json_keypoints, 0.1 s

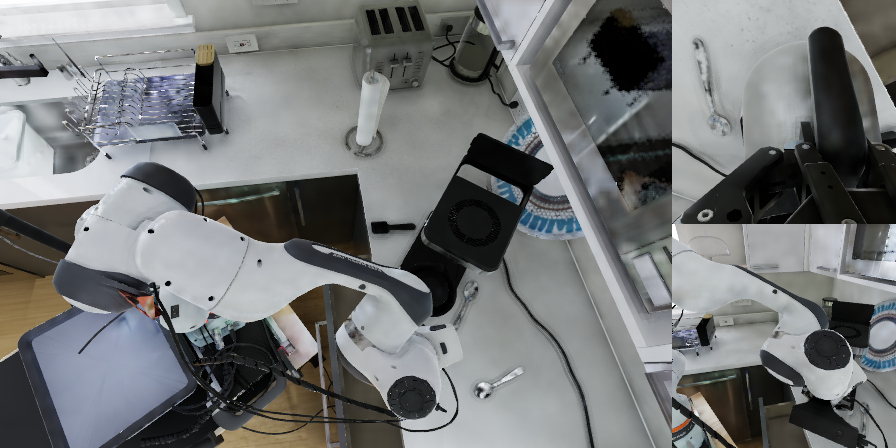R 361 -394 182, 44 20 -87, -37 93 2, 28. Camera 149 -369 1008, 24 32 -92, 79 -61 0
{"arm": {"points": [308.3, -417.8, 286.7, 370.4, -416.2, 181.2, 352.4, -371.3, 182.4]}}

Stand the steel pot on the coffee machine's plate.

{"arm": {"points": [324.9, -414.2, 284.1, 383.0, -400.4, 179.6, 375.8, -381.7, 180.0]}}
